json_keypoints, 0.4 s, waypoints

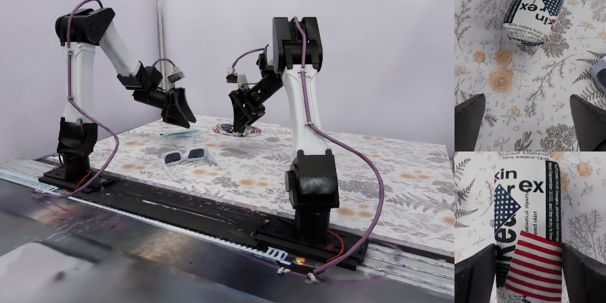R 403 30 91, -4 73 -68, 100 -2 -8, 61. L 371 196 95, 30 -91 -28, -94 -33 5, 80. Camera -578 -427 383, 84 43 -33, 46 -89 0
{"right": {"points": [407.7, -57.8, 171.9, 362.2, 30.9, 93.7, 443.2, 29.6, 87.4]}, "left": {"points": [334.6, 305.6, 128.1, 324.2, 179.9, 97.0, 418.1, 212.8, 92.0]}}

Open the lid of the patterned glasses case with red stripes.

{"right": {"points": [429.6, -73.1, 145.1, 386.1, 10.7, 68.3, 426.0, 17.9, 64.3]}, "left": {"points": [340.0, 258.7, 102.9, 322.5, 132.2, 79.3, 418.8, 158.0, 79.8]}}
